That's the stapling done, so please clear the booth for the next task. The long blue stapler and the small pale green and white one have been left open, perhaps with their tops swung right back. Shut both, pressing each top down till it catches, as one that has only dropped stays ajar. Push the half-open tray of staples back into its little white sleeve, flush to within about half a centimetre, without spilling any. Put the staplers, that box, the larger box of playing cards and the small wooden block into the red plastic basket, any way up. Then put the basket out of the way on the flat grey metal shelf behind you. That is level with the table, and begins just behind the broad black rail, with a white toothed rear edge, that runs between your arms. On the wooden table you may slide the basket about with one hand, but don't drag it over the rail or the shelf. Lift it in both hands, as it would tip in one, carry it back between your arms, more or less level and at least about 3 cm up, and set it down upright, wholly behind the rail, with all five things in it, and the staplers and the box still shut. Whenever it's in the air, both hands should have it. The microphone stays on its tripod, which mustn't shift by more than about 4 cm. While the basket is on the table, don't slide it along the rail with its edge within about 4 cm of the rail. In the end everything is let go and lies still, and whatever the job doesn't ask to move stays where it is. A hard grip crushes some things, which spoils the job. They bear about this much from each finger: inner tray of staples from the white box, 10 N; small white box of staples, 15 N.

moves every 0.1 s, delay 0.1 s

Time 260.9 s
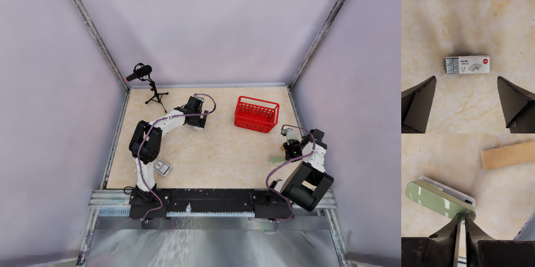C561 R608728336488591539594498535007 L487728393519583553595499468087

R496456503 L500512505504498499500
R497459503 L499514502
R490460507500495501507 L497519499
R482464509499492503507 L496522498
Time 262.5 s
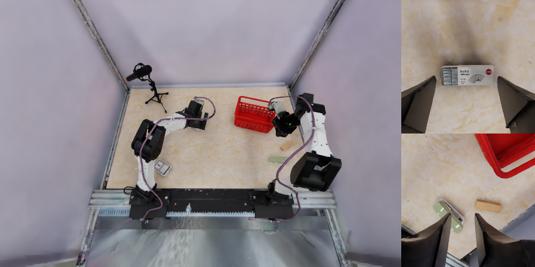C561 R591700360471590531571499570034 L487734394519580556595499470087

R468492530501480503521
R469492528501482502516 L499501498
R467494530502480503500
R469495526501481503500
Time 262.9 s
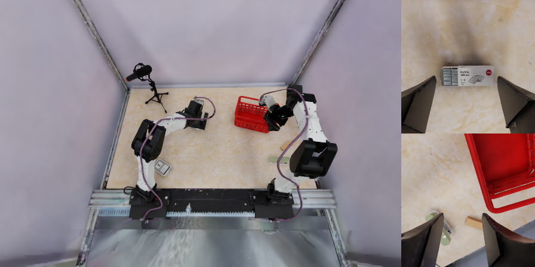C561 R584700370465590526557499582054 L487735394519580556595499470087

R470495526501482503500
R476494517501487503500
R478495512500488503500
R480494509500490503500
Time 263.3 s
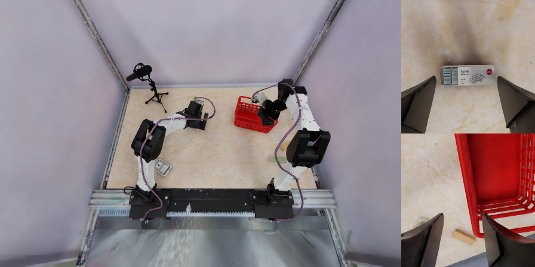C561 R578702378460589521544499590055 L487735394519581556595499470087

R480493512501490502500
R480495510500490502500
R482495507500491502500
R484494505500493503500
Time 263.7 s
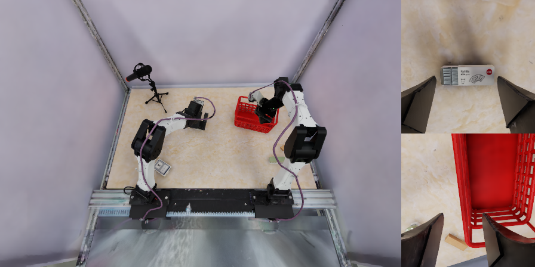C561 R575703382459589518537498593055 L487735394519581556595499470087

R485494504500493503500
R484493504499494503500
R484493505499493502500
R485493503499495502500
